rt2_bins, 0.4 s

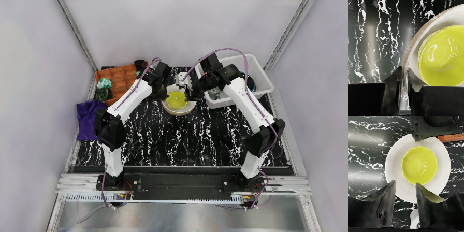R 327 -24 285, 9 74 -67, 96 11 26, 31. L 384 96 178, 46 -5 -88, 10 -99 11, 5. Camera -186 23 975, 51 1 -86, 1 -100 -1

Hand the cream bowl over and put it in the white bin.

0 122 135 127 129 128 135 159 128 128 128 127 128 128 255
